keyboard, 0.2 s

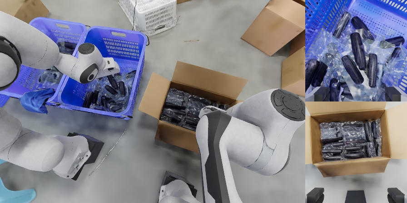R 263 534 89, 1 100 2, 92 0 -39, 78. L -296 777 439, -3 100 7, 95 0 30, 69. Camera 1036, 0 94 33, 100 0 0

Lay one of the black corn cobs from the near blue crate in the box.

L> d1 f26 w12 i1 q4
